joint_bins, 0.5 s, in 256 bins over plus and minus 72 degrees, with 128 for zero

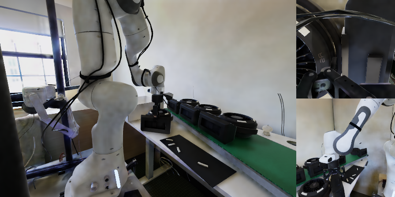R joints 27 -7 3 -152 2 144 -107, 357 206 89, -2 0 -100, -68 -73 2, 85. Camera -75 -438 381, 48 85 -20, 87 -49 1

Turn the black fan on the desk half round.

128 128 128 128 129 129 127 246
